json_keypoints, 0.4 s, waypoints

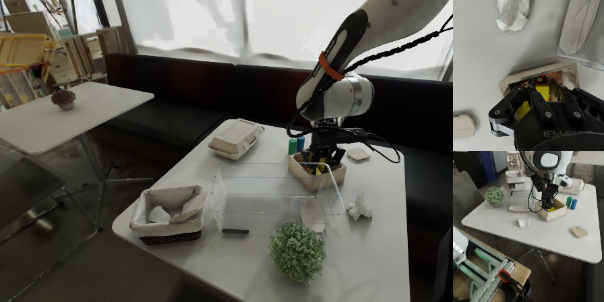R 463 -187 35, -10 15 -98, 72 69 3, 38. Camera 272 471 573, 55 -62 -56, -77 -63 -7
{"arm": {"points": [474.8, -204.9, 153.0, 442.0, -206.9, 34.0, 484.1, -166.5, 36.0]}}

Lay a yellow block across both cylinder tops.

{"arm": {"points": [483.5, -212.5, 147.7, 451.8, -213.4, 28.2, 495.0, -173.1, 31.1]}}
